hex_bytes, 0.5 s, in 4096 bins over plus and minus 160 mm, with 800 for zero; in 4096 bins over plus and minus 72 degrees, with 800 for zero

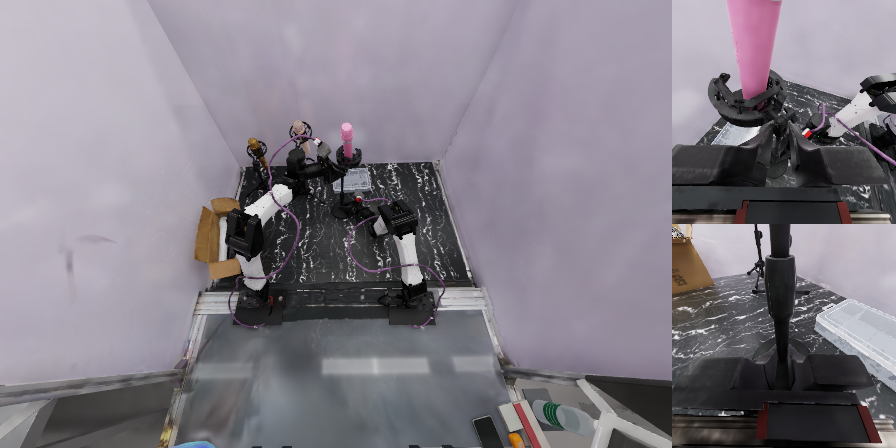R 13 932 645, -85 -3 52, 52 -2 85, 16. L 11 681 640, 94 6 34, 35 -8 -93, 26. Camera 977, -2 87 50, 100 2 0

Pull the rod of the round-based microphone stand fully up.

7EA7D281582C7B7822FFF7378646A07B784681D927
